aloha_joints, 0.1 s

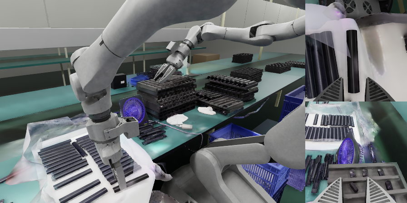R joints -19 -21 -61 -64 20 -30 58, 656 105 230, 16 69 -70, 99 -11 12, 42. L joints -31 82 160 -68 -7 -32 -49, 333 561 35, -3 -14 -99, -98 18 0, 39. Camera -94 782 490, 71 -60 -36, -64 -77 0
[-0.544, 1.428, 2.789, -1.194, -0.126, -0.561, -0.854, 0.33, -0.323, -0.361, -1.071, -1.121, 0.344, -0.517, 1.011, 0.35]

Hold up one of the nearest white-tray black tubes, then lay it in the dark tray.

[-0.544, 1.428, 2.787, -1.194, -0.128, -0.560, -0.854, 0.34, -0.323, -0.361, -1.071, -1.121, 0.344, -0.517, 1.011, 0.36]
